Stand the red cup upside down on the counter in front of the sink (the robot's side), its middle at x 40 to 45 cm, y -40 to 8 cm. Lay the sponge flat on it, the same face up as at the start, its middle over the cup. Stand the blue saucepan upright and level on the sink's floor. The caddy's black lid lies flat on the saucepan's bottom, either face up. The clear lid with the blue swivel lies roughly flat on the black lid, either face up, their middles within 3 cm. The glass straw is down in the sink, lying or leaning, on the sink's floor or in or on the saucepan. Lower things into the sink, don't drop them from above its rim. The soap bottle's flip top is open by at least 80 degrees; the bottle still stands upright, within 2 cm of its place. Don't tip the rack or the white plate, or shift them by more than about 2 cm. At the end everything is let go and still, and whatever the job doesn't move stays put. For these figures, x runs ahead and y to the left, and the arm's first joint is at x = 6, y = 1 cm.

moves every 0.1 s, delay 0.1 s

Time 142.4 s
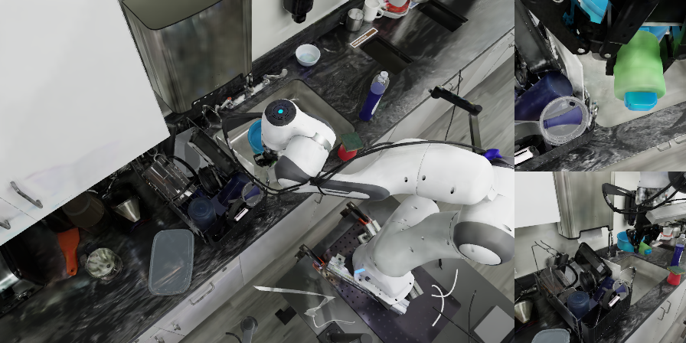C563 R517755388502599515406507467041e615665313

R498518534493491499490
R499524536494490499490
R494520533495491500490
R493525533497489501490
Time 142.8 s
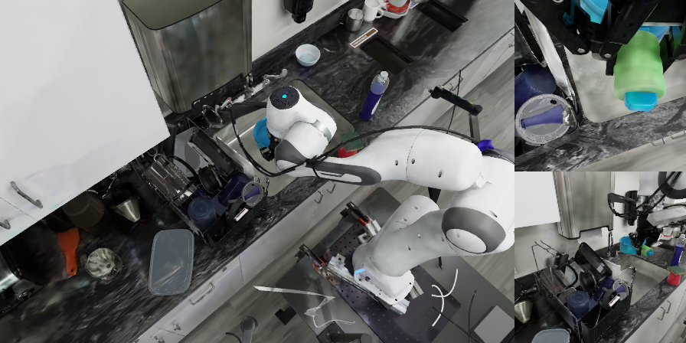C563 R522761395504600508407507463041e611664318

R492529532498486502490
R493535533499484502490
R493530529499487502490
R494532529499486502490
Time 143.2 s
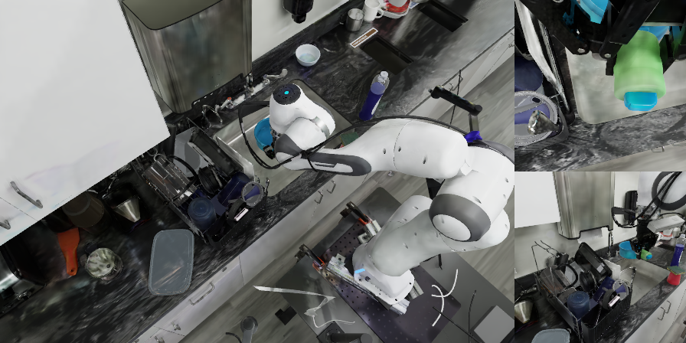C563 R524770401504600506411506454041e606664323

R495534531500485502490
R496537533500484502490
R495532529500486502490
R495533530500486501490
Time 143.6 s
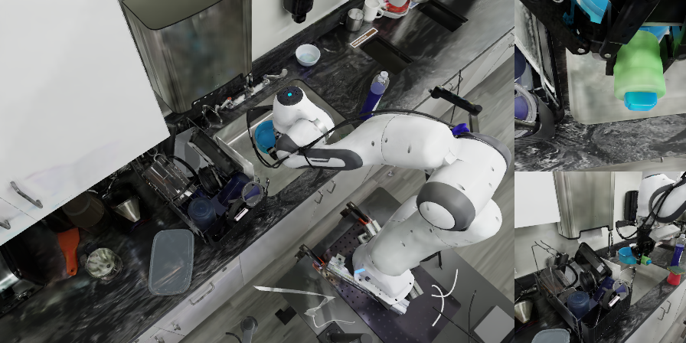C563 R526781406503600505417505445041e602664328

R495535532501485502490
R496539534501483502490
R496533530501486502490
R496535531500486501490
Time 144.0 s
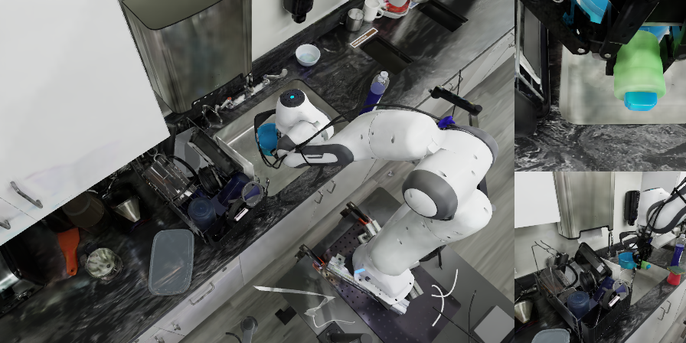C563 R528789411503600505423505437041e597664333

R496536533501485502490
R497540535501483502490
R496534533501486502490
R496537533501486501490
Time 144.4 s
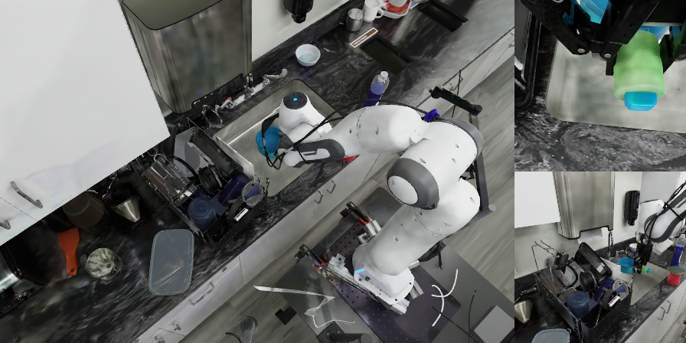C563 R531801417502600504431504428041e591666340

R495538534501485501490
R495541537501484501490
R494535535501486501490
R494539534501487501490
